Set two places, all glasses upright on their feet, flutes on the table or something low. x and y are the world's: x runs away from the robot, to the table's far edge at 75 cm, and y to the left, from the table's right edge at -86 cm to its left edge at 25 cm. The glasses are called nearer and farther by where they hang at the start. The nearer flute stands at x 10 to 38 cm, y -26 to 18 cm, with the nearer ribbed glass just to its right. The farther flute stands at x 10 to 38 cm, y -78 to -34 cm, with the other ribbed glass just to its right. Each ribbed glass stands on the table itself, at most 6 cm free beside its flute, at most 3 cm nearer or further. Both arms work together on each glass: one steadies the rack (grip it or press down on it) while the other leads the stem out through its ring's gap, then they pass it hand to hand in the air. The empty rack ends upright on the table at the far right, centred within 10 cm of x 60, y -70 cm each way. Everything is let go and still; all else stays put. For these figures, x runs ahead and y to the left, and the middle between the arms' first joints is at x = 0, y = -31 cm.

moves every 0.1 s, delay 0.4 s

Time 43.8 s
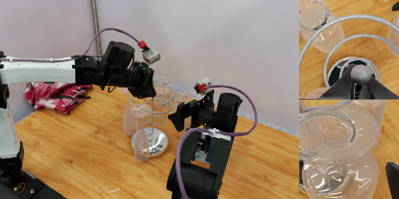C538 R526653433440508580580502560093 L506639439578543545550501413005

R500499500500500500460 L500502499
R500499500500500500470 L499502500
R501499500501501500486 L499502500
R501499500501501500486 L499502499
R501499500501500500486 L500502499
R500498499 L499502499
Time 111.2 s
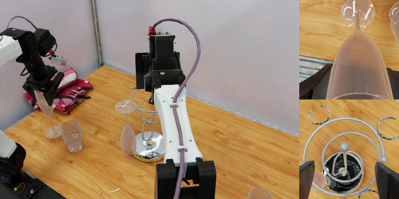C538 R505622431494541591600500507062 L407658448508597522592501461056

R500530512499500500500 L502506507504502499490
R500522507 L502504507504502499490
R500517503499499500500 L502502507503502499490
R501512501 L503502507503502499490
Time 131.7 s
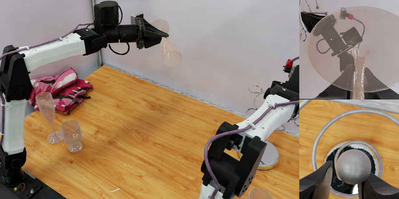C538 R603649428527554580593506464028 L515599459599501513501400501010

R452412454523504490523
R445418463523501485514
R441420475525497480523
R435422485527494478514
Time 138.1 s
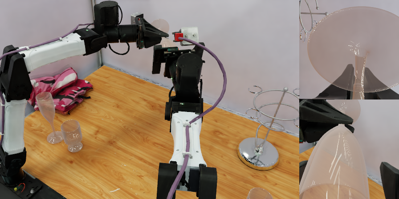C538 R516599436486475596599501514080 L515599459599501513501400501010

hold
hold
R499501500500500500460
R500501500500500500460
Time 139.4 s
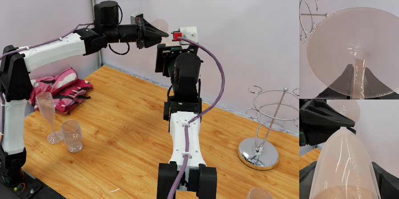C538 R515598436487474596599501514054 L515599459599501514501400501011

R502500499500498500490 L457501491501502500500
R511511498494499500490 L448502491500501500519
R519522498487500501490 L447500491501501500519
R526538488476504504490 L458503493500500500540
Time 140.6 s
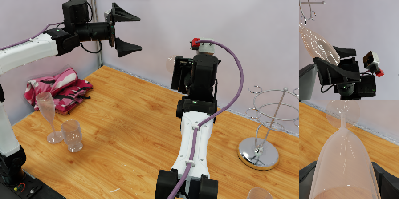C538 R530617427498516599599512500054 L493594455599498513499400499092

R524547430457515506490 L499507501
R524547430456515507490 L499502500
R523548429456515508490 L499498499
R522546428455514509490 L499496499
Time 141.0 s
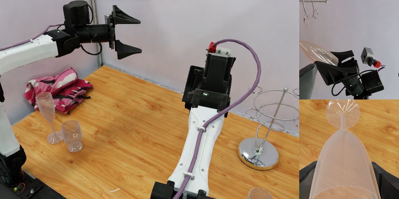C538 R539626411511548587597516479054 L493598456599501513501400501092

R520543428456514509490 L499497499
R520537436460512509490 L499498499
R519533443464511508490
R515530459474507506490
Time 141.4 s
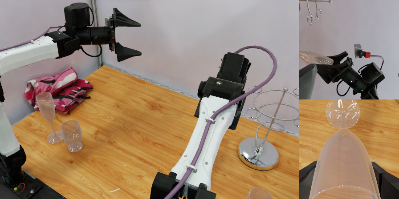C538 R549637394518577561590512458054 L493599456599501513501400502092

R511528473483504504490
R502524480489501503490 L501502501
R496525482490500503490
R494520484491499503490
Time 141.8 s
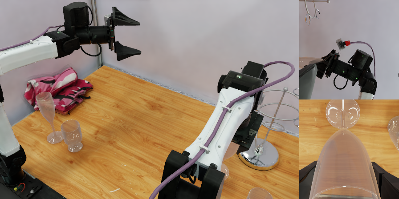C538 R557648382518593531582503444054 L493598456599500513500400501092

R494513485493499502490
R495507487494499501490
R495506487495499501490
R495505487495499501490
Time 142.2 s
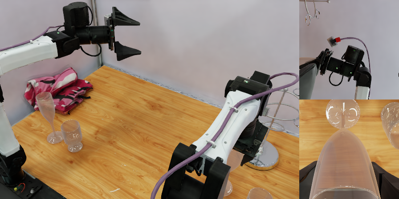C538 R558654379516596525581502442054 L493598456599500513500400501092

R495504487495498501490
R495503487495498501490
R495503487495498501490
R495503487495499501490
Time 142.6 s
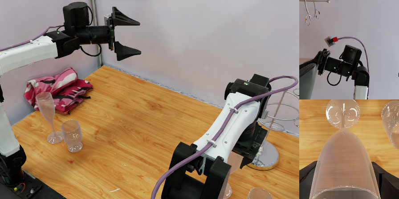C538 R558655379516596525581501442054 L493598456599500513500400501092

R495501489496499501490
R496499491
R497498495
R498498497
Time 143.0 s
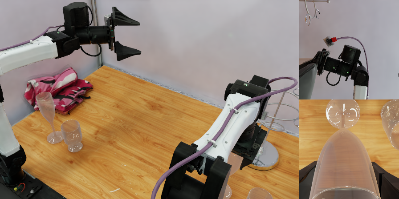C538 R558656378515596523582501443054 L493598456599500513500400501092

hold
hold
hold
R501501502
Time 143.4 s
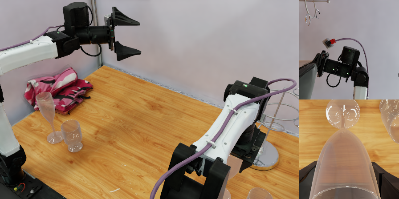C538 R557655376515597521582500443054 L493598456599500513500400501092

R501501502
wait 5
R502502503500501499490
R503504504501501498490
R504508506
R505512507501501497490
R504513507501501497490
R504514507501501497490
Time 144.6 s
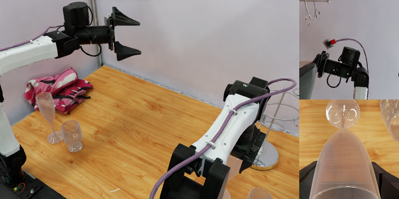C538 R557655375515597520582499443054 L493598456599500513500400501092

R502513506501501497490
R501512506501500497490
R500509506
R499506506
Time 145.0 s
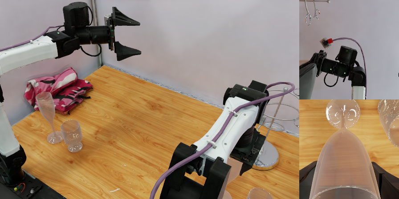C538 R558660376516597519582498443054 L493598456599501513500400501092

R498503506
R498502505
R498501505
R498501506
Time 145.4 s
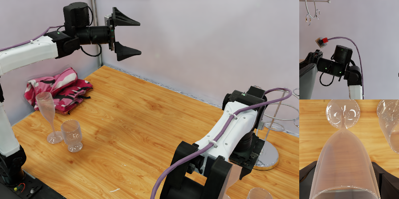C538 R559664376517597518582496443054 L493598456599501513501400501092

R498502505
R497503504
R497504504501500499490
R497504504
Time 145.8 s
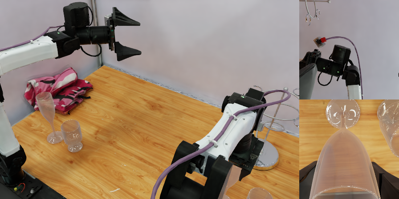C538 R559665376517597518582496443054 L493598456599501513501400501092

R497504504500500499516
R497504504500500499516
R497504503500500500525
R497502502500501500512
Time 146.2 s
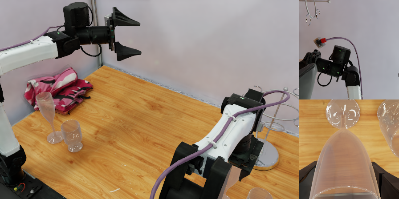C538 R559665376518597519582496443054 L493598456599501513501400501092

R494497499499501501508
R492492495497501502500
R490480492497500502500
R489468490496500502500
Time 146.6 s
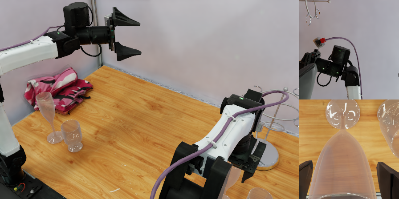C538 R558666376518597519582496443079 L493598456599501513501400501092

R490456492
R490452492
R489455490497501502500
R489459490496501503500
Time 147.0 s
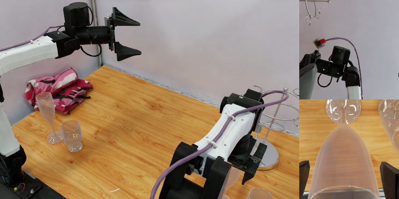C538 R557663374517597517582496443080 L493598456599501513501400501092

R491467493496501503512
R493471496497501502512
R495481498498500501510
R496488500499500501500
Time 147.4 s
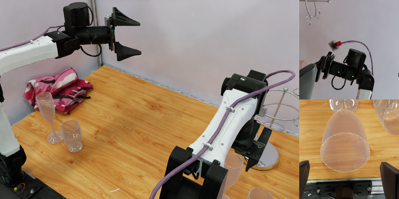C538 R556647374519596520582495443080 L493598456599501513501400501092

R496494500
R497497501
R497498501
R497499501
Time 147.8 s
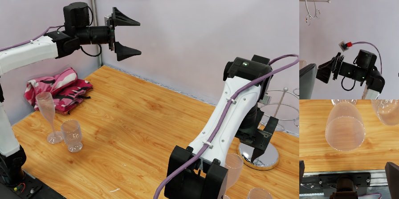C538 R556639374519596520582495443092 L493598456599501513501400501092

R497499502
R498499502
R498499502
hold
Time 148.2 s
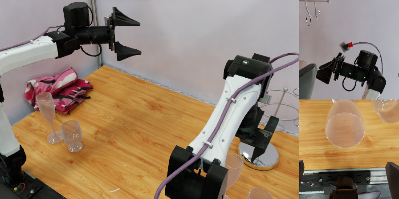C538 R556639374519596519582495443092 L493598456599501513501400501092

hold
hold
hold
hold
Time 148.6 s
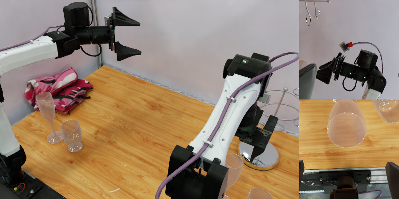C538 R555639374519596519582496443092 L493598456599501513501400501092

hold
hold
hold
hold
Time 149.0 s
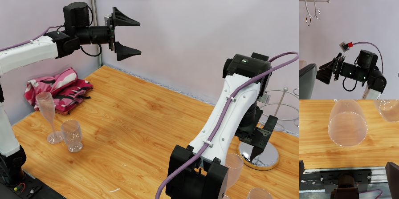C538 R555639374518596519582496443092 L493598456599501513501400501092

hold
hold
hold
hold
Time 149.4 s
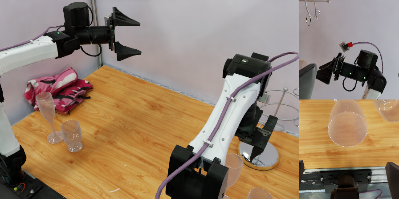C538 R555639374518596519582496443092 L493598456599501513501400501092

hold
hold
hold
hold
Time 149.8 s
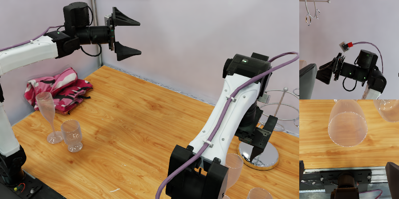C538 R555639374518596519582496443092 L493598456599501513501400501092

done
